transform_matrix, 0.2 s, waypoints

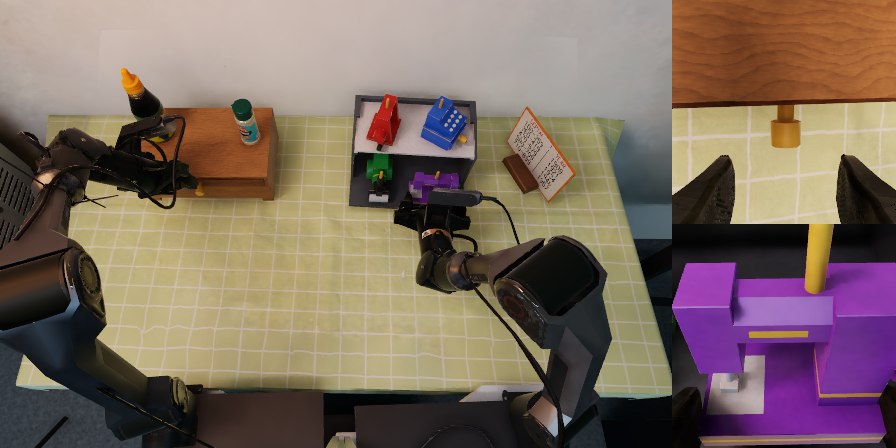R 403 -153 46, 85 -7 -52, -8 -100 -1, 76. L 385 323 132, 27 -37 -89, 1 -92 39, 42. Camera -13 19 861, 40 2 -91, 2 -100 -1
right matrix: 0.515 -0.081 0.853 0.403 -0.047 -0.997 -0.066 -0.153 0.856 -0.006 -0.517 0.046; gripper: 0.076
left matrix: 0.964 0.010 0.266 0.385 0.112 -0.922 -0.372 0.323 0.242 0.388 -0.889 0.132; gripper: 0.042

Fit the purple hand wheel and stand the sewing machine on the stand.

right matrix: 0.519 -0.072 0.852 0.406 -0.031 -0.997 -0.065 -0.153 0.854 0.007 -0.519 0.042; gripper: 0.035
left matrix: 0.964 0.009 0.266 0.385 0.112 -0.922 -0.372 0.323 0.242 0.388 -0.889 0.132
